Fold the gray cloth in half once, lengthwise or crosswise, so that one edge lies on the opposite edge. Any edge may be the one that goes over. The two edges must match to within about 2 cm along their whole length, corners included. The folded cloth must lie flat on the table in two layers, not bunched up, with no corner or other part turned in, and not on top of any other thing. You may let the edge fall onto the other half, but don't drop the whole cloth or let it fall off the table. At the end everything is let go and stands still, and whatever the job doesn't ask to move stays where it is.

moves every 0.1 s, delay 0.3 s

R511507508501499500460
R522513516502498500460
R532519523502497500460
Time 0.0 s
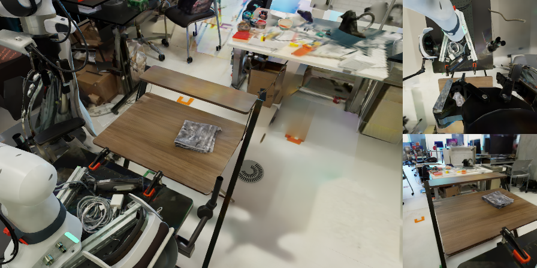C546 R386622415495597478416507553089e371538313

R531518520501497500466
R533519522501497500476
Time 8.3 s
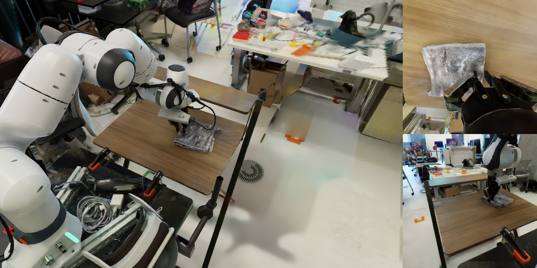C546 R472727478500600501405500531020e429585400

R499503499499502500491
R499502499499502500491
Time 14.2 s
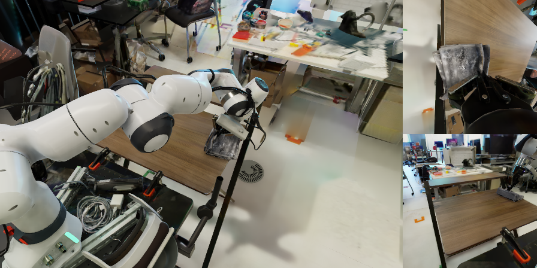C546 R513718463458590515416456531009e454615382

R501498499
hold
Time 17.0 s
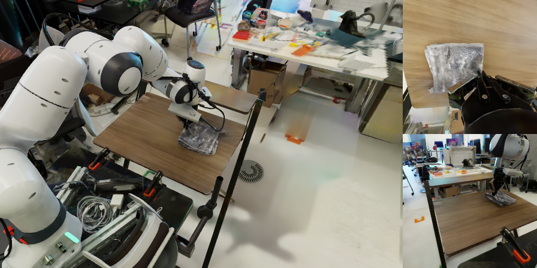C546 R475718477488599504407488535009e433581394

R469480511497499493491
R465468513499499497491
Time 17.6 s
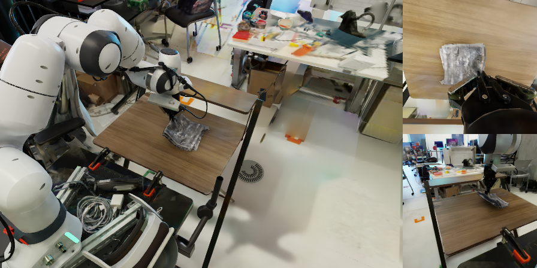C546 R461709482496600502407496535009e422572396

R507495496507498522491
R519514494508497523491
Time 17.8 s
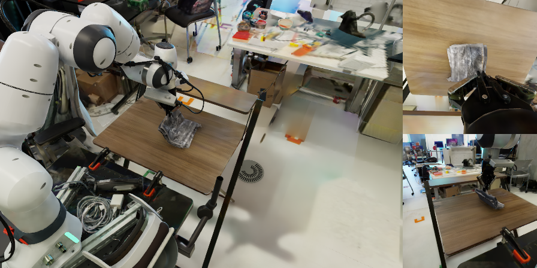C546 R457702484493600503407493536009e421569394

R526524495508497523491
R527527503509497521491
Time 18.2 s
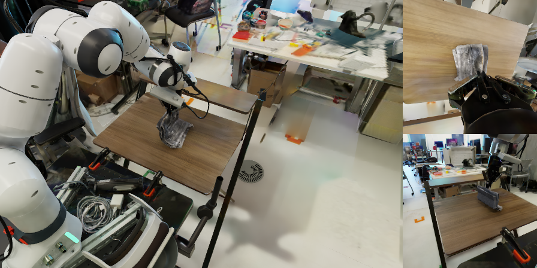C546 R462702477474596509411473537009e430569388

R533520512509497518491
R528515515509498515491
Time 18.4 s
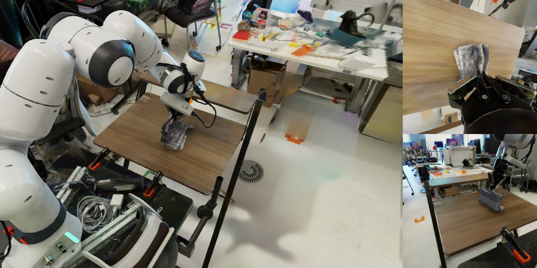C546 R467706474466593511414464536009e437574386

R525514515508498513491
R521513515508498512491
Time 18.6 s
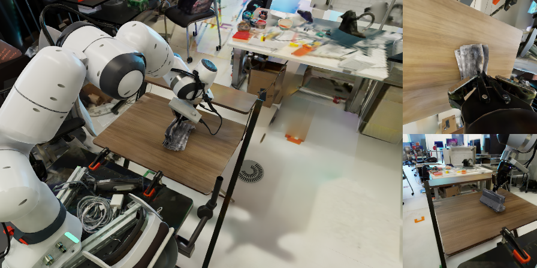C546 R472709472459590513417457534009e442580385

R518512515507498510491
R517511515507498509491
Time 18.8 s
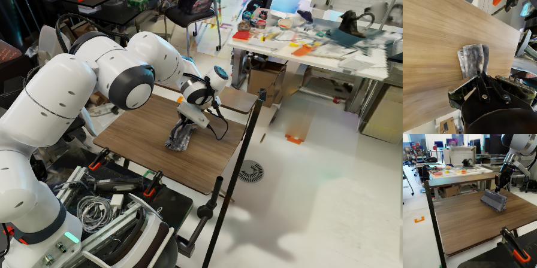C546 R477711471454587515419451534009e446585384

R515509515506499508491
R512507514506499507491
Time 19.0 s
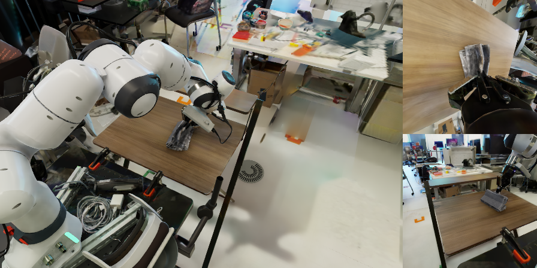C546 R479713470450585517421448532009e448590383

R511506514506499507491
R509505513506499506491
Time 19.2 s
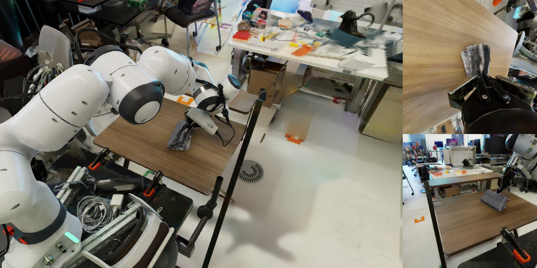C546 R482715470448583517423445532009e450593383

R509505512505499506491
R509505511505499506491
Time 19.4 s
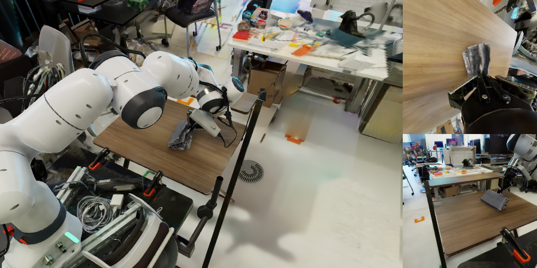C546 R483716470446582518424443531009e451596383

R508504511505499505491
R506502512505499504491
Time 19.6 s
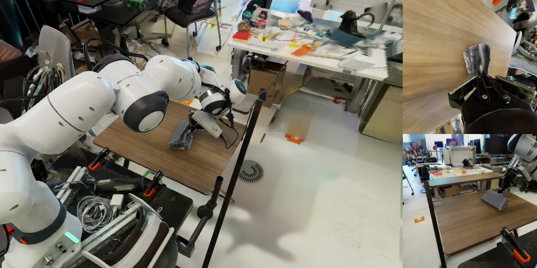C546 R484716470445581519425442531009e452599382

R503501512505499503491
R501500512504498503491
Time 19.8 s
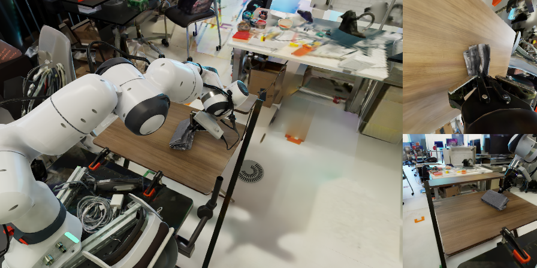C546 R485717470444580519426440531009e452601382

R500499511504498503491
R501499511504499503491
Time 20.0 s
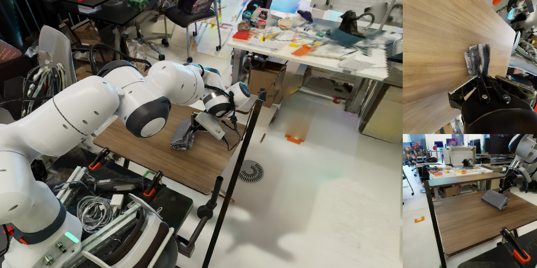C546 R486718470443580520426440531009e453602382

R503500510503499502491
R506499508
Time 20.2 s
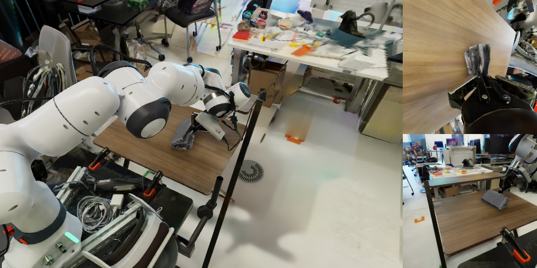C546 R486717470442579520426439530009e453603382

R507497506
R507496504
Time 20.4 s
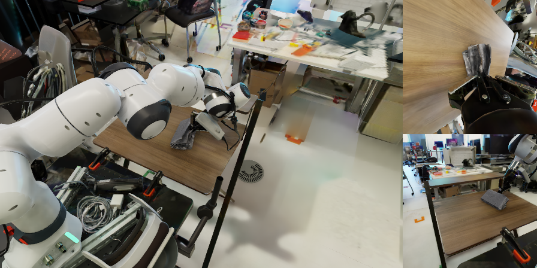C546 R485718471441578520427437528009e453605383

R504496502
R502497500
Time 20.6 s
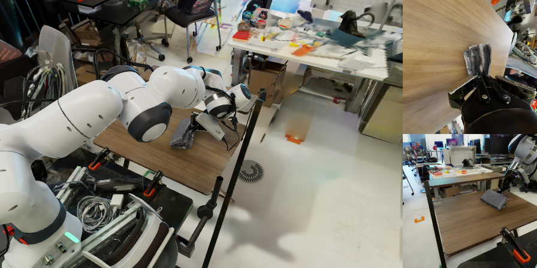C546 R485718472440577521428437528009e453607383

hold
R499500498
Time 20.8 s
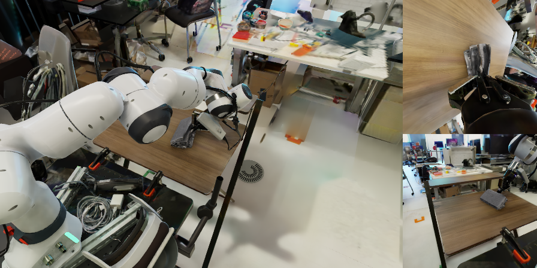C546 R486718473441577522428437527009e453608383

R498500498
R498500498
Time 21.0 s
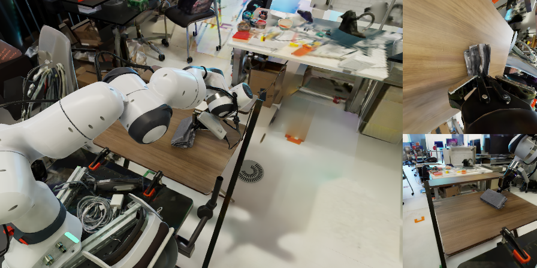C546 R487717473441577522427437527009e453608383

R498500498
R498500498
R498500498
R498500498
R499500498
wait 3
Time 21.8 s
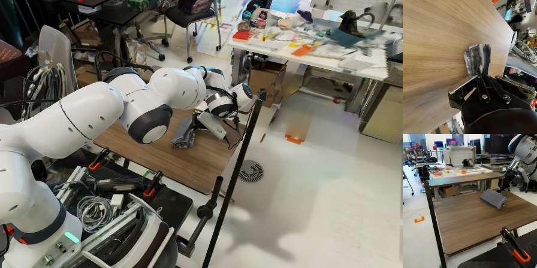C546 R486718473440577522428437527009e453608383

R500499499500500499517
R500499499500500499517
R501499499500500499517
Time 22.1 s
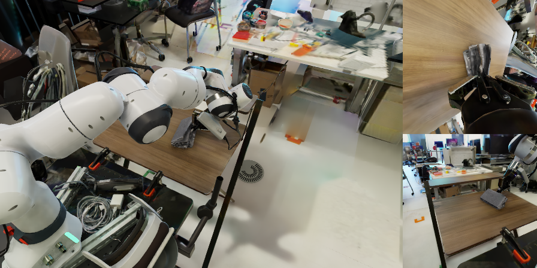C546 R486718473440577522428437527009e453608383

R501499500500501499508
hold
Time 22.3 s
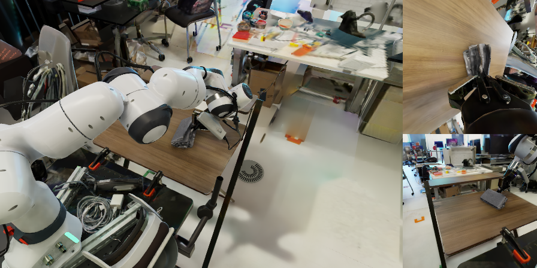C546 R486718473440577521428436527018e453608383

hold
hold
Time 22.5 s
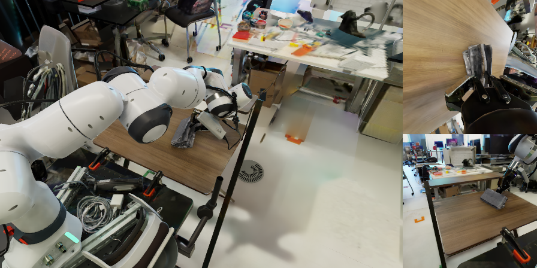C546 R486717473440577521427437527026e453607383

hold
hold
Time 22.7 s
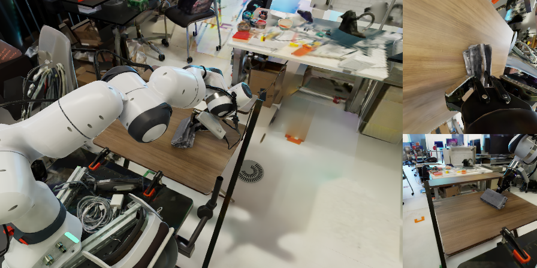C546 R486717473441578522427437527026e453606383

hold
hold
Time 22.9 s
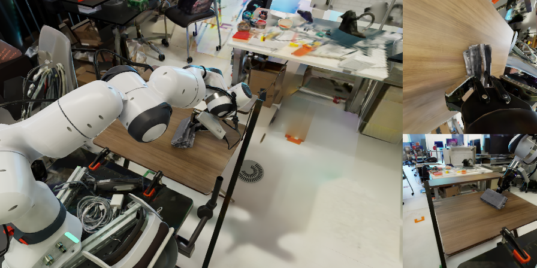C546 R486717472441578522427437528026e453606383

R508487498498500494519
R516475495495500487519
